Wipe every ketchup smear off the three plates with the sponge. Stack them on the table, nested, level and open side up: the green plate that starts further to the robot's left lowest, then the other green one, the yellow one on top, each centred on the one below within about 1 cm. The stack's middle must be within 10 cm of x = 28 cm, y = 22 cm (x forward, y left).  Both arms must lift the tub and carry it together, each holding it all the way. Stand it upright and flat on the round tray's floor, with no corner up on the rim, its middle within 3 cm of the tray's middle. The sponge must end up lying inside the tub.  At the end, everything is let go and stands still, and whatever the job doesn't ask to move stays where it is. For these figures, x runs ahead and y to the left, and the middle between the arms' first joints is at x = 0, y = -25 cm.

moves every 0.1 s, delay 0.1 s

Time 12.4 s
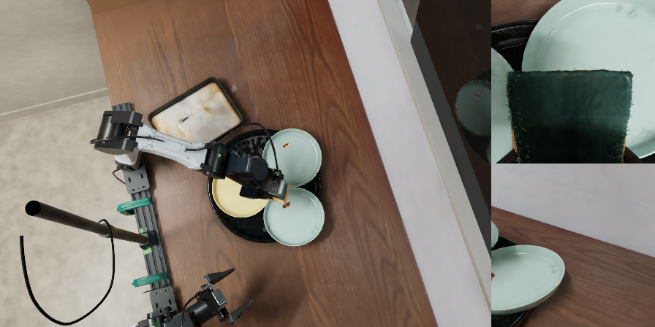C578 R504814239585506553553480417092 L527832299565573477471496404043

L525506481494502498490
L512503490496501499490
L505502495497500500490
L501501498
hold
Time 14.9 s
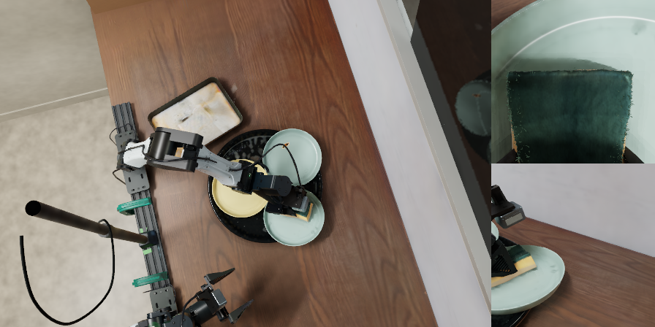C578 R504814239585506553553480417092 L544858291567568471469490405043

L514503496
L500507500
L488509504
L479512507502499503490
L472513509502499503490
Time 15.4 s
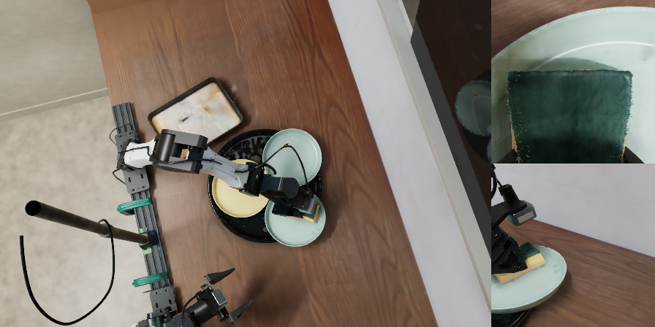C578 R504814239585506553553480417092 L547857290569567470469490406043

L469513510502500504490
L470513510502500505490
L483510506502500505490
L494508503502500504490
L503506501502499504490
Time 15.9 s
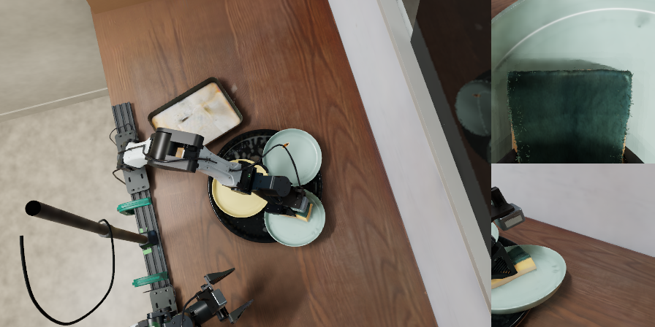C578 R504814239585506553553480417092 L543858291568567470469490406043

L510504499502500503490
L512503498
L510505498502499503490
L496507502502499503490
L485509505
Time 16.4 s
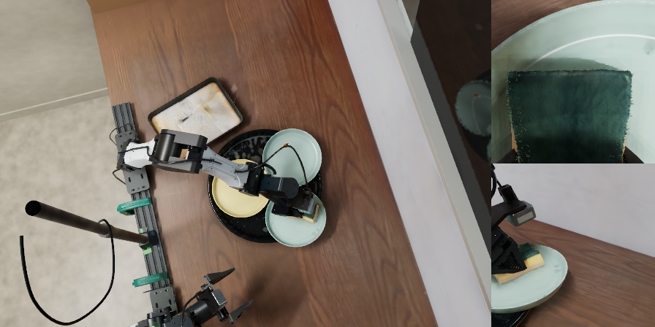C578 R504814239585506553553480417092 L548857290568568471469490406043

L477512508502499503490
L472513510502499503490
L473499511502499504490
L476486512502499505490
L479460516502499504490
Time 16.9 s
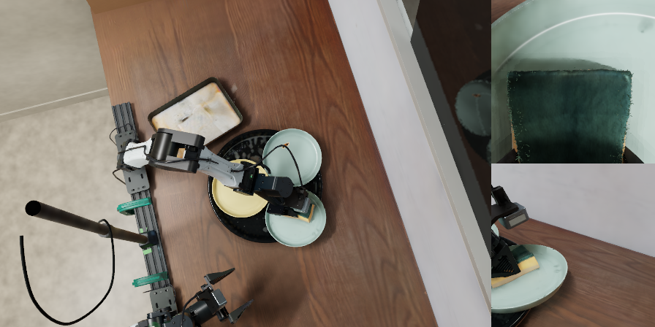C578 R504814239585506553553480417092 L543858291567568471469490406043

L482435520
L485425536505493497490
L489427554508488495490
L492448572513481496490
L492465584517477497490
